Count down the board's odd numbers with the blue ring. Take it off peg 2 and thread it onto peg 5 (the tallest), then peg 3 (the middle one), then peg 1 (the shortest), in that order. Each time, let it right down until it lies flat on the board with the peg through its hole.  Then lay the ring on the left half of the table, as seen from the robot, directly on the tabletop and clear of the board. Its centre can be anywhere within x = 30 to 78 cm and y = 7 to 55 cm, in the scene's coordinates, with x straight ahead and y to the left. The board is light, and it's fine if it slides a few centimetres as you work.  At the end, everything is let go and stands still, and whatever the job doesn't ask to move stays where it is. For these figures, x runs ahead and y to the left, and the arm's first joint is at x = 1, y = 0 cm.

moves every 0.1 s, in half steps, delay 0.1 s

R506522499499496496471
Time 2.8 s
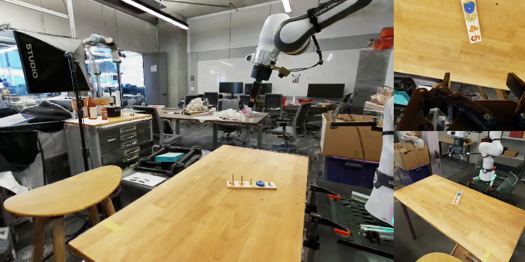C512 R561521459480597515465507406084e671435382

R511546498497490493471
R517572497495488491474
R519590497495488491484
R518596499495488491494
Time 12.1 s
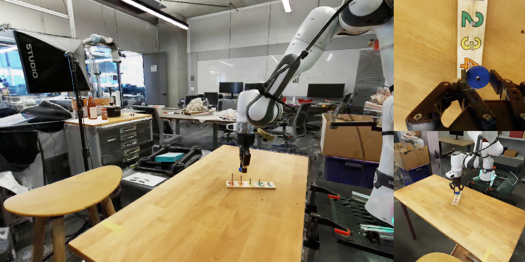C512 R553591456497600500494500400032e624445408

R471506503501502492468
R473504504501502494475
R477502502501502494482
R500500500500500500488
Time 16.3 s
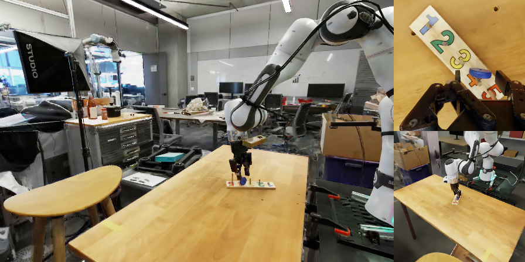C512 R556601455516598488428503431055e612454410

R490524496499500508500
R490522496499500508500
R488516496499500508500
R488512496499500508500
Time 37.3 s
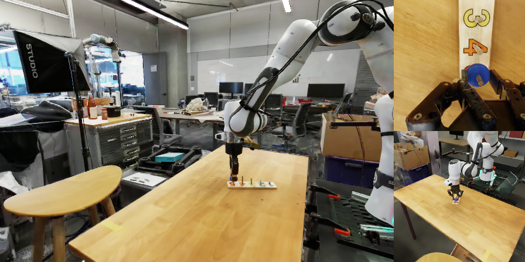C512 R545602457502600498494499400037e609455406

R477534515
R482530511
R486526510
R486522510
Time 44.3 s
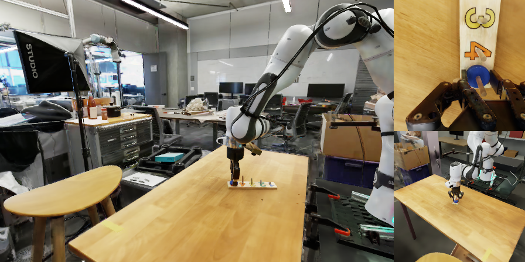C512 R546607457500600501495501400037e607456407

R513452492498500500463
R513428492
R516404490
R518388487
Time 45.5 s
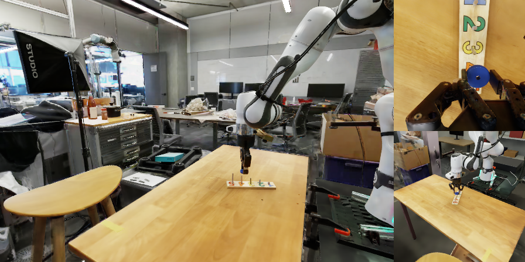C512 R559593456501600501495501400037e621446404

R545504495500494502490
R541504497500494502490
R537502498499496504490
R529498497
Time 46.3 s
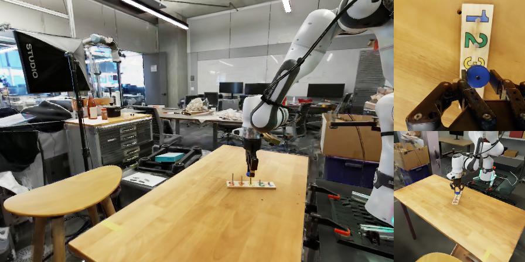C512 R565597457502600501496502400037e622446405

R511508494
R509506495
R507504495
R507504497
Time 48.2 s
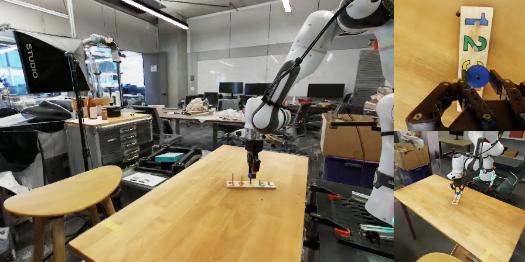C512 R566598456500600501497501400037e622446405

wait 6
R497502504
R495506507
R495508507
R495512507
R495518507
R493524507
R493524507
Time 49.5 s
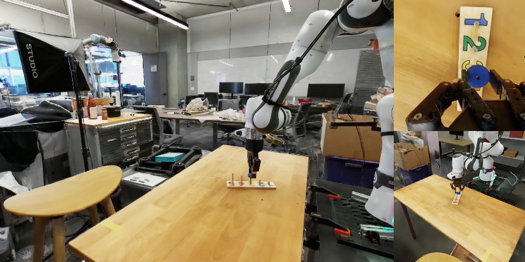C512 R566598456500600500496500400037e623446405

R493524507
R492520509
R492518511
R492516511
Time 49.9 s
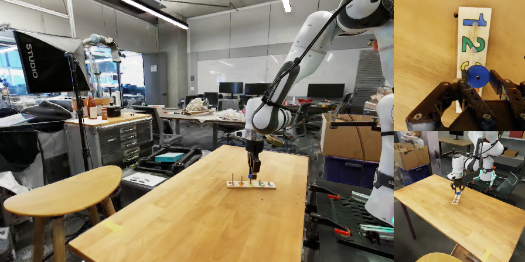C512 R566598455500600500496500400037e622446406

R492516511
R492516509
R492512509
R493508507
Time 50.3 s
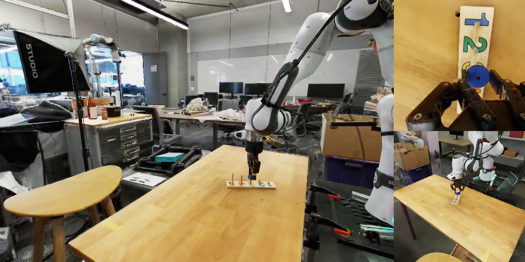C512 R565599456499600500497500400037e621447406

R497508504
R500508500
R502506498
hold
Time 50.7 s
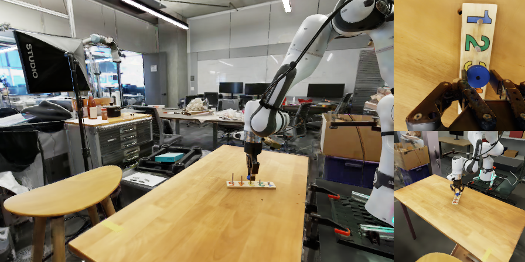C512 R565602457501600500497500400037e620448407

R498492500
R498488500
R498488500
R500490498
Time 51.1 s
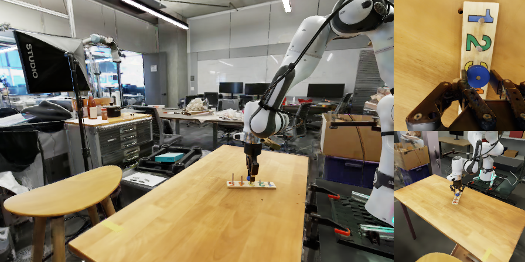C512 R565602457500600501497501400037e619448407

R503490496
R503492496
R505492497
R505494495
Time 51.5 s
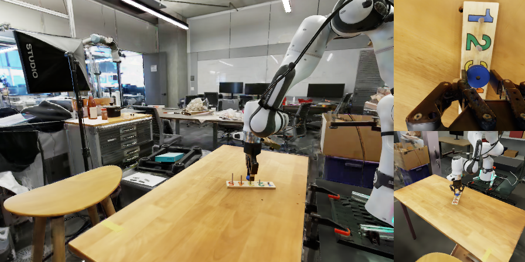C512 R564601457500600501497501400037e619448407

R507496495
R507500493
R507500495
R505502497
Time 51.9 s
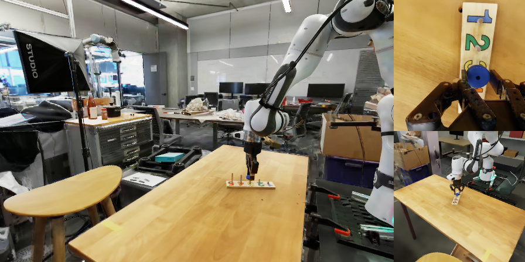C512 R565600457500600501497501400037e620447407

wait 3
R498510502
R493522505
R493530505
R493538507
R492536509
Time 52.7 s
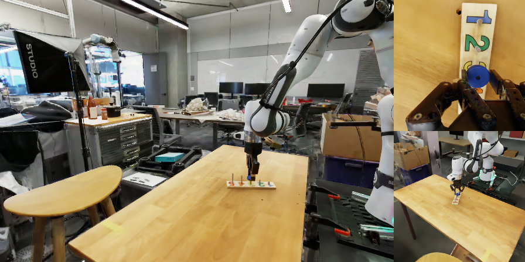C512 R565601456500600500496500400037e620448407

R488534510
R486532514
R488526512
R492522509
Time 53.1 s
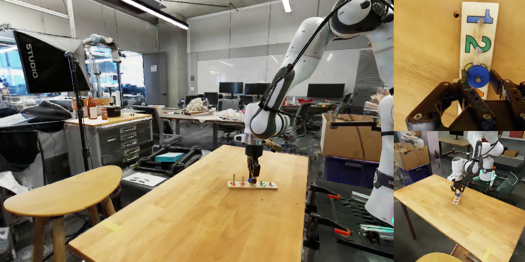C512 R566604455501600499496499400037e618449408

R497520506
R499518504
R499518504
R497516506
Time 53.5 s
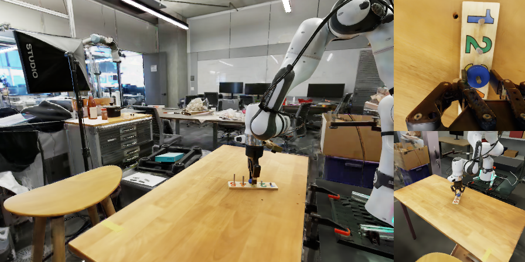C512 R567604455501600499496499400037e618449408

R493516507504498503514
R491516507504498503512
R493516507502498500512
R495514505502498500505
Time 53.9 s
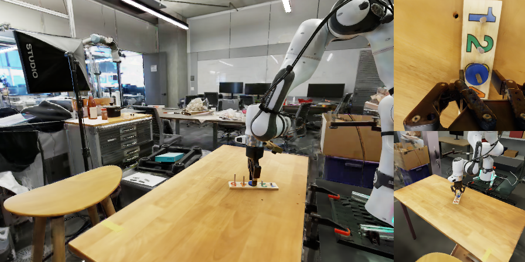C512 R567605455500600499497499400049e618449408

R495510507
R493506507
R493506507
R493506505
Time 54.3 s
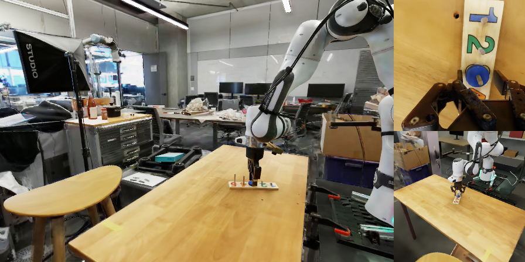C512 R567606455500600500497500400049e617450408

R493504505
R495502503
R495502503
hold
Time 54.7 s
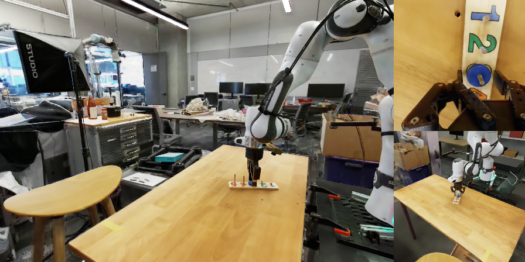C512 R566607456500600500498500400049e616450409

hold
hold
hold
hold
R500498498500500500460
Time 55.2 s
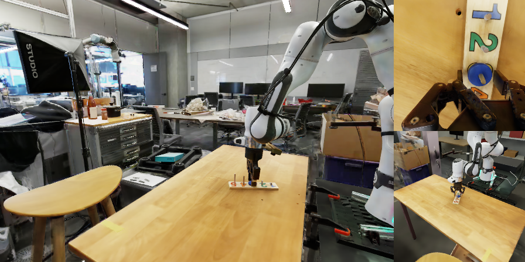C512 R566607456500600500498500400049e616450409

R500498498500500500460
R502498498500500500460
R505498497500500500463
R509490493500500500463
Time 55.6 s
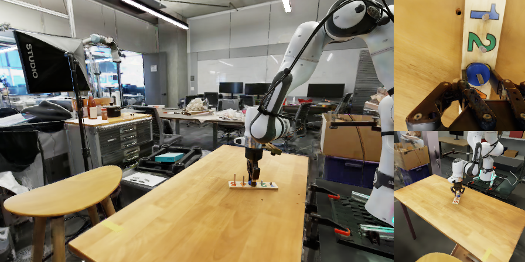C512 R566607456500600500498500400037e616450409

R514482490500500500463
R514468490
R514454490
R514434490
R516420488
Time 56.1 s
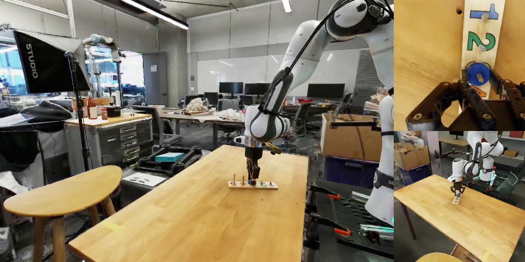C512 R565603457499600501498501400037e619448408

R537426484498502498490
R556436479498504498490
R583464475499506496490
R596486473499506496490
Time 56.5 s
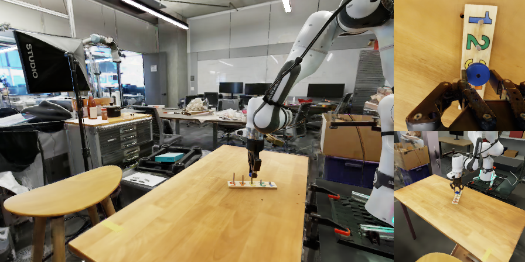C512 R569596457499600501498501400037e625445406

R594498473499506496490
R566498478
R556500483
R547502487
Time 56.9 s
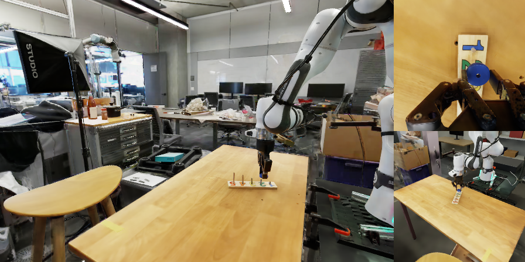C512 R579598455501600500495500400037e629443405

R544502489
R542502491
R536500492
R528498490
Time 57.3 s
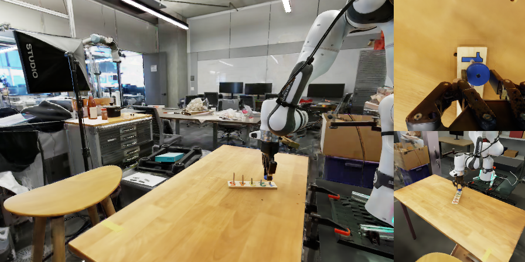C512 R584600455501600500495500400037e629443406

R520500491
R516504490
R512508490
R512512490
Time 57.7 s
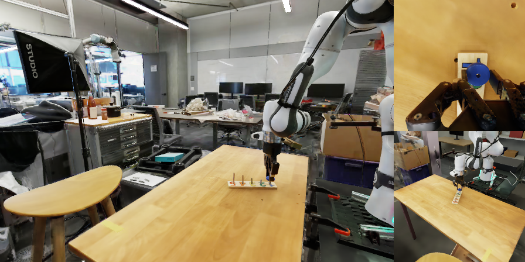C512 R586601454501600500495500400037e629443406

R510510491
R509508493
R509506495
R509504495
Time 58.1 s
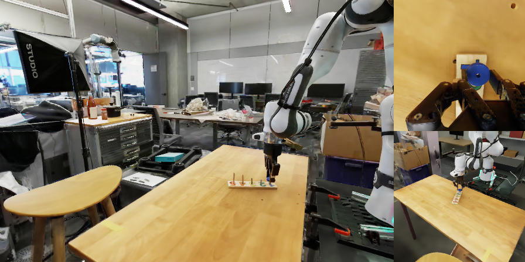C512 R586602454501600500495500400037e629443406

R507504495
R507502495
R505502497
hold
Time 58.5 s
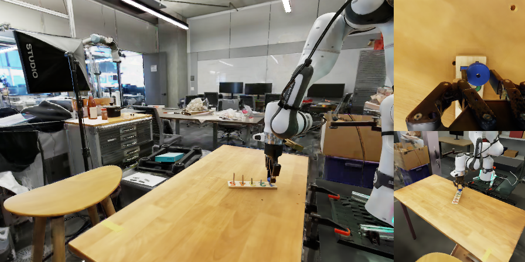C512 R587602453501600500495500400037e629443407

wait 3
R497498508
R494500513
R493500515
R492500515
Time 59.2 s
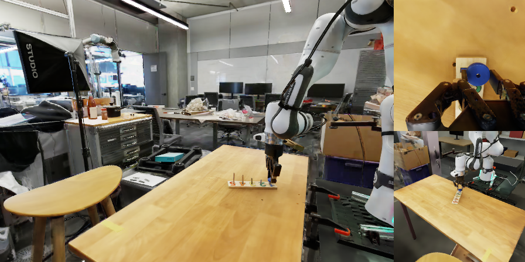C512 R587602454500600501495501400037e629443407

R492502511
R492506509
R493510507
R493516507
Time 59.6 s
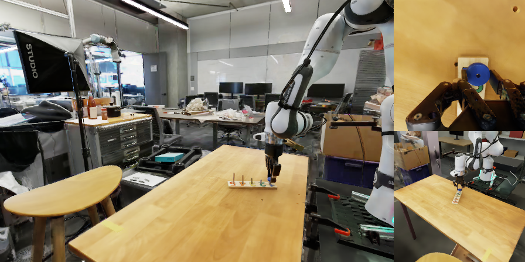C512 R587602454500600500495500400037e629443407

R493520507
R492518509
R490514509
R490510509
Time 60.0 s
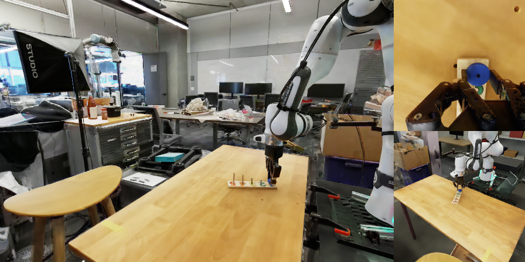C512 R587604454500600500495500400037e628444408

R490508509
R492508509
R492508509
R495508507
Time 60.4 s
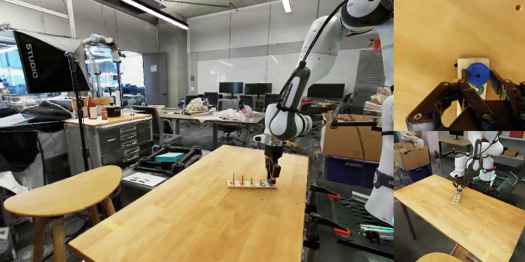C512 R586604455500600501495501400037e627444408

R497508504
R500508502
R502508500
R502508498
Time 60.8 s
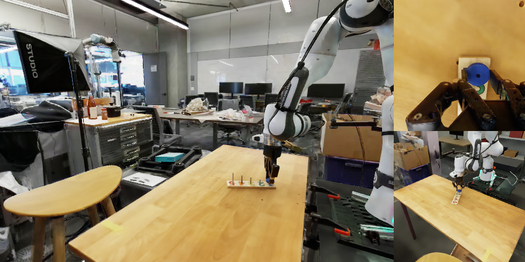C512 R586604456500600501495501400037e627444408

R504508499
R505508497
R505508497
R505508497
R505508497
R505508497
R505498497
R505488497
R500488502
R495486505
R495486503
R500488502
R502488498
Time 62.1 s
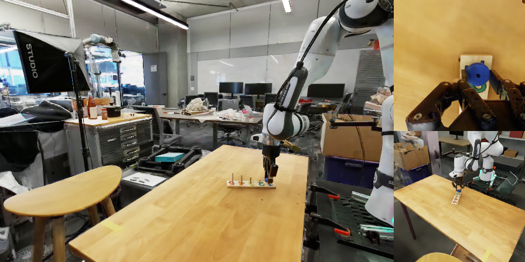C512 R584604457499600501495501400037e626445409

R505488497
R505488497
R505488497
R503488496
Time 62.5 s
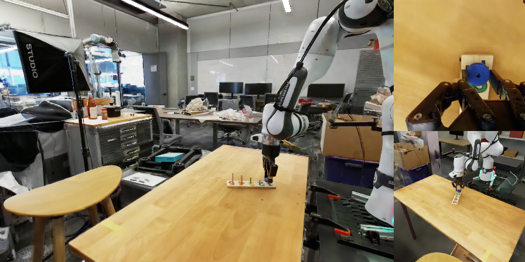C512 R585604457500600501496501400037e626445409

R501488494
R499488492
R499490492
R501492494
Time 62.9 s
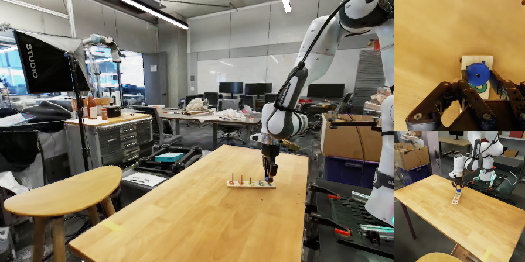C512 R584603457501600500495500400037e627444408

R503496496
R507498497
R507500497
R505500497
